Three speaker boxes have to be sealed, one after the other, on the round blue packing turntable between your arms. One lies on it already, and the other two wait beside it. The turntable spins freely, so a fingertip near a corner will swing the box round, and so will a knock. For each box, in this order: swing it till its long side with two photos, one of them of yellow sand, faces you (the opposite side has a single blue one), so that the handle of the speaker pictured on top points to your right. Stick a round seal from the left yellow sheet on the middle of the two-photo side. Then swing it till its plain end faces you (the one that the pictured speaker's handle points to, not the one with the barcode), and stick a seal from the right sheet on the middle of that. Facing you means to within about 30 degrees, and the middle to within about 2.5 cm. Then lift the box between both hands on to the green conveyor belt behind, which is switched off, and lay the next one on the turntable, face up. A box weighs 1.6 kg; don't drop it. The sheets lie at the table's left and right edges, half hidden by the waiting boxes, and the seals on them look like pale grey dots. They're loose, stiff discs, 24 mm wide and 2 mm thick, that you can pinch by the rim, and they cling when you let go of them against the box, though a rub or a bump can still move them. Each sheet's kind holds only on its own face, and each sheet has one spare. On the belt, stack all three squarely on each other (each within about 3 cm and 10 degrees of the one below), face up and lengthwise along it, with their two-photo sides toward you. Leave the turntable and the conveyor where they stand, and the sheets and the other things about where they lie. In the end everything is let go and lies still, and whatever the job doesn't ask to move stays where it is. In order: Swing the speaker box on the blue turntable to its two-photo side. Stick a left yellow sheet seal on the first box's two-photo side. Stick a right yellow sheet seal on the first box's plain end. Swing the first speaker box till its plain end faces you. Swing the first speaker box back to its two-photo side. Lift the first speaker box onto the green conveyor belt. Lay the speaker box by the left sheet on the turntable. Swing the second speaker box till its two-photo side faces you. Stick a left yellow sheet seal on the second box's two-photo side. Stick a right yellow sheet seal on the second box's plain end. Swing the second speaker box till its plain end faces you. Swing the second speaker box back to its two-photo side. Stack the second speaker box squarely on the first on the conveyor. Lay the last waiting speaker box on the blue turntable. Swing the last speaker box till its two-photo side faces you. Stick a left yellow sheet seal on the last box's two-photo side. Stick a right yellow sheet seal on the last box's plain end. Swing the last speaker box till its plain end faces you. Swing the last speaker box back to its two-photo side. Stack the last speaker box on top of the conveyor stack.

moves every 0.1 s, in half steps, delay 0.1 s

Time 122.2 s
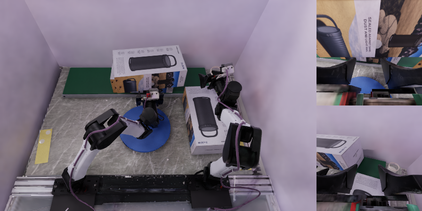C557 R570675415461491592592501539070 L499698403483483597599496516083

R388592467499412498495 L376542442475460519491
R391576487501428497494 L363588453460456534485
R399554501503444497500 L363608462452454540491
R407508517510462498500 L379612481451458542490
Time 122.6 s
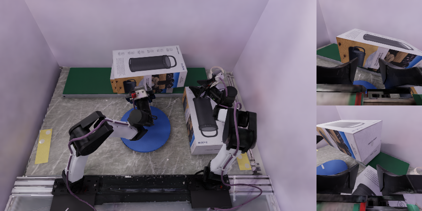C557 R555695412427495569568507573060 L484680395471478593594478524065

R424480530514478498500 L400610494451464542500
R442474533513492499500 L428622515451472544500
R454482535506500500500 L450642530447478548500
R466488534504506500500 L463656535445484549500
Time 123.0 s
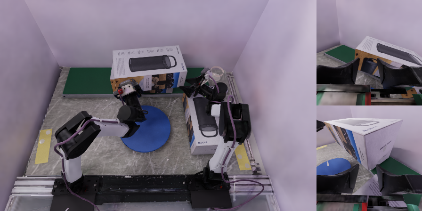C557 R544694415420493560560502580060 L473673396461478589591473533061

R473494535502510499500 L472656538445488549500
R480498535500512500500 L471652540447488548500
R477500533499512498500 L464654550447488548500
R473500535499512498500 L460656554447486548500
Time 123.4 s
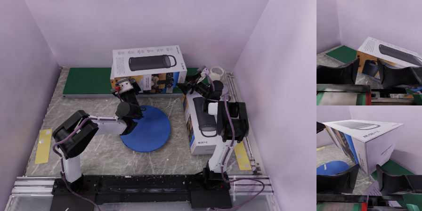C557 R541692418421491561561502579060 L470673399461478589591474533061

R470502537499514498500 L458660555444486547500
R471504538499514498500 L462660553445486545500
R471506538499514498500 L462662553444486543500
R471506538499514498500 L463666552444486543500
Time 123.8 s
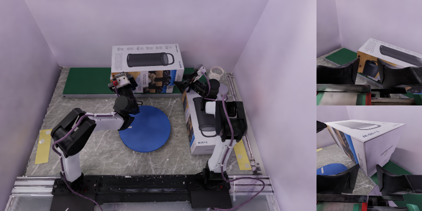C557 R537692421423491564564501577060 L466672405461477589591476533061

R471506538499514498500 L463668552445488540500
R471506538499516498500 L463672552445488540500
R471506538497516497500 L464674554445488538500
R473506535497514497500 L468676548444486537500
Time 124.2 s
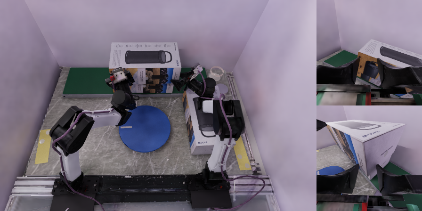C557 R534692424426491566567501575060 L462671411462475589592478533061

R476506532498512496500 L472678542444486537500
R482508525499510498500 L479678533443486535500
R487506521499508498500 L484678524443488535500
R489506520499508498500 L485680521443486535500
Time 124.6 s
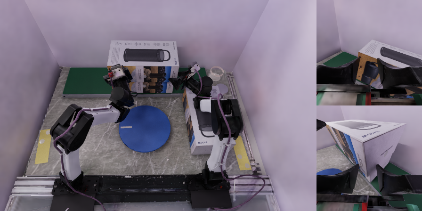C557 R532692426428492569569502573060 L460671414462475589592478534061

R489506520499508498500 L486678519443488535500
R490506517499508498500 L486678519443488535500
R490504517499508498500 L486678519443488535500
R492504516499506498500 L487676516445488534500
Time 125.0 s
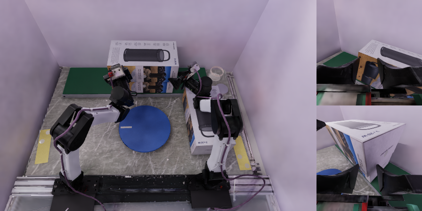C557 R531692426428492569569502572060 L460671415461475589592478534061

R491504515499506498500 L489672515445488534500
R493504514 L490666513443488535500
R492504512 L490664513444488537500
R496506510 L491652510446490536500
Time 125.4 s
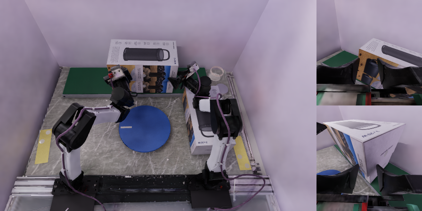C557 R531692427429491570570501571060 L459675416460476589591479535061

R499506507 L494638507450492532500
R500506504 L497618503456494529500
R499506503 L498590501464498524500
R501504502 L500550500477500516500
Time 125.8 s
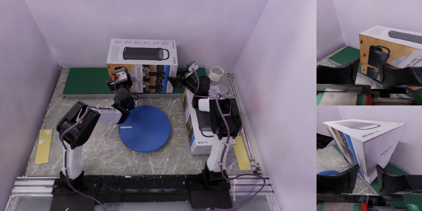C557 R530692428430492571571501571060 L458691417458488590591496541060

R501504502 L503514497489500509500
L509490496
L512480497
L512478497507502495500
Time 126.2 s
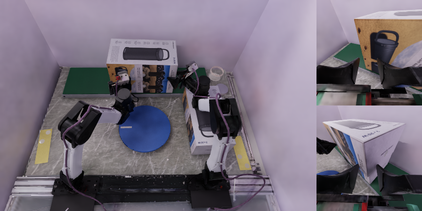C557 R530693428430492571571501570060 L456696417458493590590505542060

L510476498508502494500
L506478500508502494500
L506478500507502495500
L506478500507502495500
L506478500507502495500
L504478500507500495500
L502480499507500495500
L501484502505500496500
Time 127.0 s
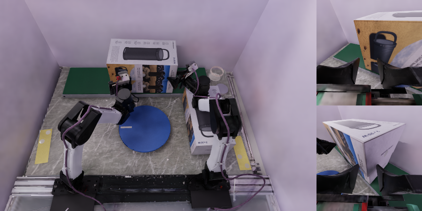C557 R530693428430492571571501570060 L457695417459492591591504542060

L500490500
L498496501
hold
hold
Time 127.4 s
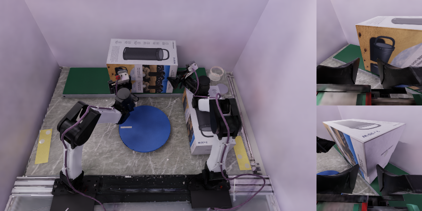C557 R530693428430492571571501570060 L457693417458491591591502542060

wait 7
R517504489 L495502483
R532504478497502499500 L487504464
R578512459492510497500 L499510431497504499500
R625520441487518495500 L514516405496508500500
R670520431482526493500 L568532415492518497500
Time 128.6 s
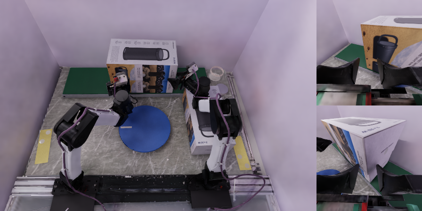C557 R533696426431496573573503569060 L456693411459492591591502541060

R695498433486528493500 L611544434488524496500
R691492433488526492505 L641564458483530496500
R680506427484522492505 L655582472477532501500
R669524422477520492506 L664592483475534502500
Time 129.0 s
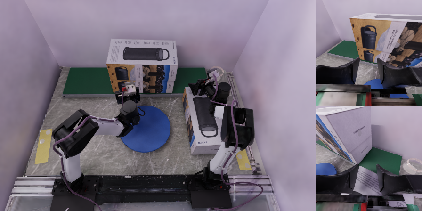C557 R565699421450506586586505550063 L474694401473495596596498527060

R666532420475518493500 L668606486470534506500
R663532418475518493500 L668612481469538509500
R661530419475518493500 L670612481469540509500
R639526429482514494500 L663610481471538508500
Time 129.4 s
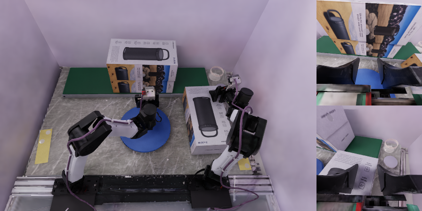C557 R598707411468523592595507531067 L504702398493504600600496507060

R624524439486512493500 L658612484473534509500
R578556443488506498500 L638610488479524511500
R538586451490500502500 L621608493481516512500
R503596462495494504500 L592598496487508514500
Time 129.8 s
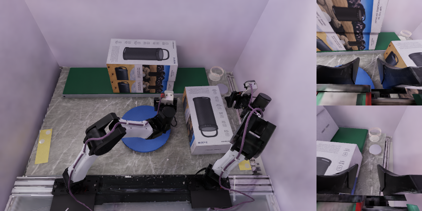C557 R616713405479531593598504520067 L528711397508511599600494493060

R485596465502492504500 L571588498488504514500
R486566471510492502500 L538572497490500513500
R493534479514494498500 L518560497492500512500
R498500486516494497500 L500552496492498512500
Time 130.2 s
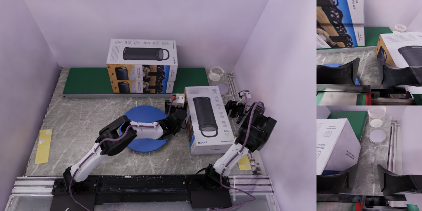C557 R614729402478537590597508521067 L538717397511513599599494490060

R500480489516494497500 L497546497494498511500
R499478487515494500500 L497546497494498511500
R496482484512494502500 L496546495494498511500
R495484483510494504500 L496546495496498510500
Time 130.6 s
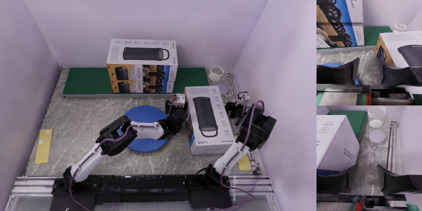C557 R614729403479534592598505521067 L538717397511514598599495490060

R494488481509494505500 L494544496496498510500
R493488483509494505500 L496532495497498508500
R489486489506494504500 L497514497
R488484496506494504500 L497496499
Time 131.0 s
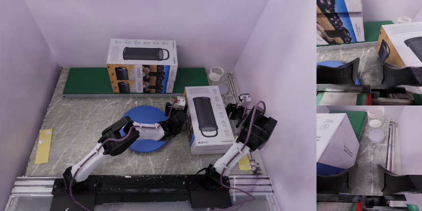C557 R615730401478532592598505521067 L538723397510517598600499490060

R489486500503494503500 L498492501
R494486500 L501490502
R498490501 L501492502
R501490502 L501492502
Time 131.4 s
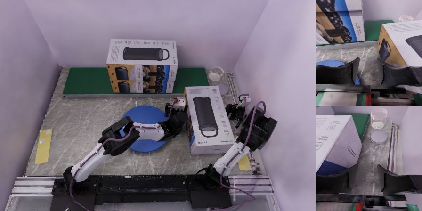C557 R613729400475530592597506525067 L538724396509517598600500491060

R503494501 L501492502
L501492502
L501492502
R502504499 L501492502
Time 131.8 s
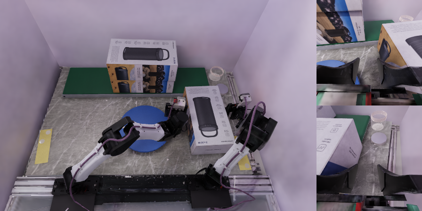C557 R613728400475529592597505525067 L538724396509517598600500491060

L501492502
L501492502
R503500503 L501492502
R503498503 L501492502
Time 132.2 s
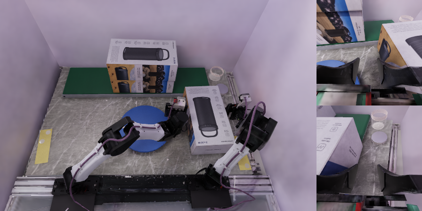C557 R613728400475530592597506525067 L538724396509517598600500491060

R505498502 L501494502
R505498502 L500494500
R505498502 L502494499
R503498503 L502496499
R503498503 L500496500
R503498503 L500496500
R503498503 L500496500
R503498503 L500496500
R503498503 L500496500
L500496500
L500496500
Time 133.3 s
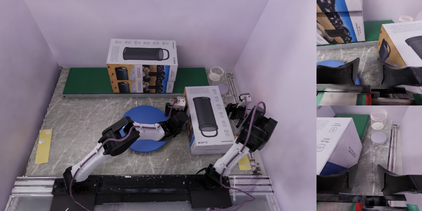C557 R613728400475530592597506524067 L538724396509517598600500491060

L500496500
L500496500
R480502498 L523496503
R461502495502502499500 L545496505
R448506494499498503500 L554494499501506497500
R439510489497492508500 L550522485498510501500
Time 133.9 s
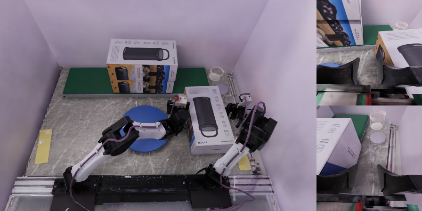C557 R613728400477530592597505523067 L541717398509513599600495492060

R407518480493476520500 L578536454496528491500
R363530469486460534500 L622514429497544477500
R325530454482446545500 L662466400504560457500
R287528442478430557500 L700418372509576438500
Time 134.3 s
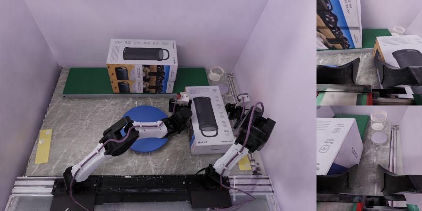C557 R612728400478530593597504522066 L543714399509512599600494492059

R293516446482430555505 L697386376513574427500
R301504449486432554505 L693352380518572419500
R305490454489432552505 L688316380523572410500
R306474458491430551505 L688280380527572400500
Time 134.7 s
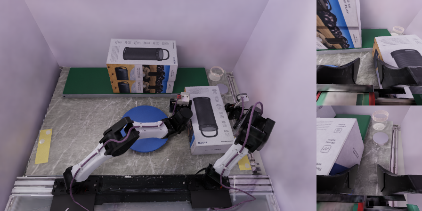C557 R610728400477530593597504523065 L543714398509512599599494492057

R304466457491430551505 L684278379526572402500
R303458455491432551505 L681274378524572403500
R297446451491432551505 L673264375524572403500
R291438447491432551505 L665254372524572403500
R280432441491432551505 L652242367526574402500
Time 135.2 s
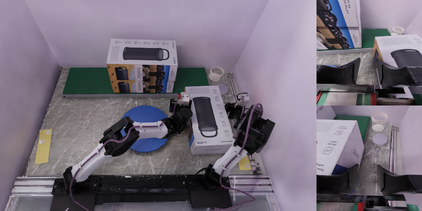C557 R611724400478530593597502522065 L543714398509512599599494492056

R270436434490430554505 L640238363526574402500
R260448429488430553505 L624246361525574405500
R255456429487430551505 L617254364527574404500
R253466433490432548505 L610266369528576406500
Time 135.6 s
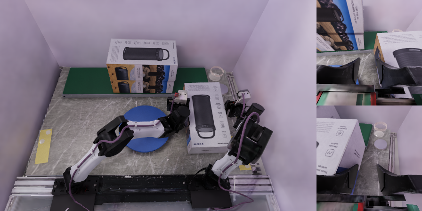C557 R606714397478528594597501523065 L538707396509512599599494492056

R253468434493432544505 L604274376528576406500
R252468442496432543505 L600284386530576405500
R254466447499432539505 L601290395531578404500
R255462453502434536505 L600294404533578404500
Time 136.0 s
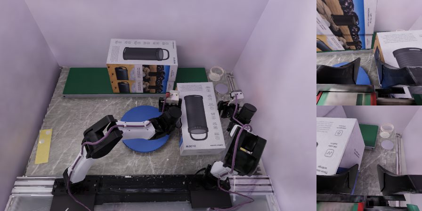C557 R594711393477528593597502523065 L527703391508513599600496493056

R258458456506434534505 L603298409534582405500
R259450458508436534505 L606300412535584407500
R262444461512436534505 L610300415537586408500
R265434462517436534505 L612302416538588410500
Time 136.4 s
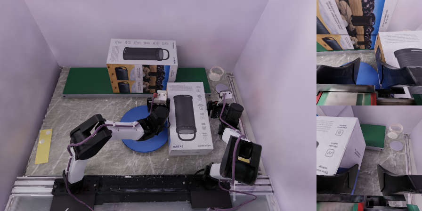C557 R579711392477529593597503524065 L511702391505513599600496496056

R268426463521436535505 L616304419541590411500
R268418463524436536505 L617308418542590413500
R268408463528438536505 L618308420542590415500
R266400464532438539505 L617312423543590417500
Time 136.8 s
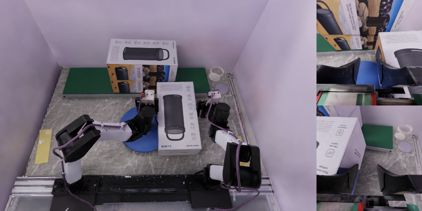C557 R567711392476529593597503524065 L499702390505512599600496496056

R263390463533438543505 L616314425544590419500
R261378462536436545505 L617318427545592420500
R258368461540436548505 L616322430545592422500
R255360460541436552505 L617326431546592424500
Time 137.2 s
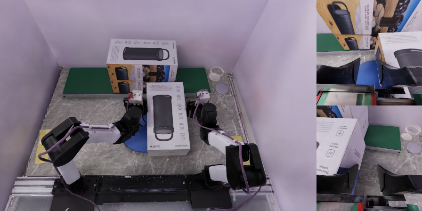C557 R554710391477529593597503523065 L486702390505512599600496496056

R253354460543436556505 L615330432548592428500
R252348461543436560505 L615334434547592430500
R252338461544436564505 L614336437547592432500
R254334462545438566505 L619340441548590434500
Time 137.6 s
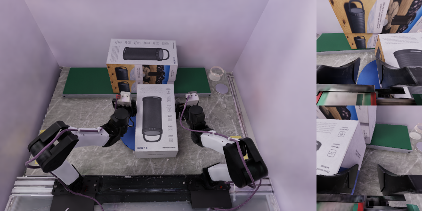C557 R541712388477529593597504523065 L474703388506512599600497495056

R258328465548438569505 L625344445548590434500
R276334468548442569505 L630358454547586437500
R289340472546444568505 L634372459544584440500
R299344470546442568505 L647376458544584440500
